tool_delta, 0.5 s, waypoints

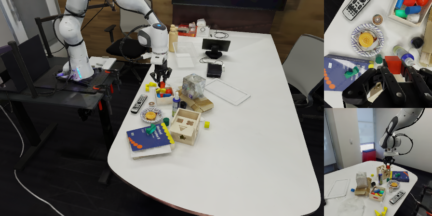R -2 701 1100, 3 100 1, 88 -3 48, 30. Camera 955, 0 63 78, 100 0 0

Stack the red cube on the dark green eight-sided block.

R431483639504501470470
